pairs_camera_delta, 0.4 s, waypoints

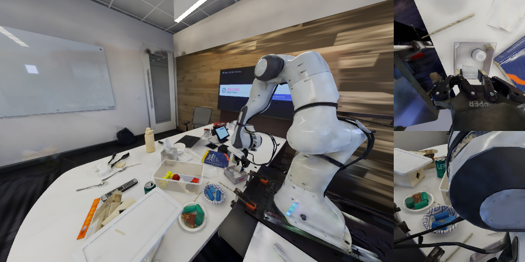R 335 284 882, -2 95 32, -40 -30 86, 47. Camera 649, 3 -94 -34

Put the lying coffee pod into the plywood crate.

position x=+5 y=+31 z=+11 rotation rx=+1.0 ry=-0.1 rz=+0.1 grip=-40
